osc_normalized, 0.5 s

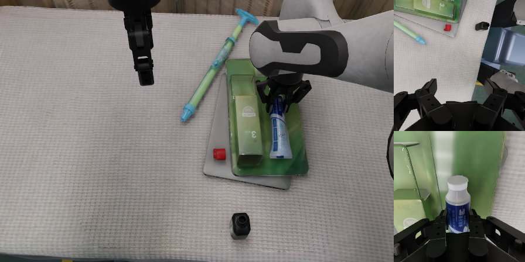R 570 -139 53, -26 0 -97, 11 -99 -3, 27. L 441 140 378, -27 -4 -96, -93 -24 27, 80. Camera 103 26 840, 44 4 -90, 9 -100 0

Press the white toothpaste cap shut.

[0.001, -0.007, -0.001, -0.004, -0.002, 0.002, 0.99, 0.000, 0.000, 0.000, 0.000, 0.000, 0.000, -0.89]
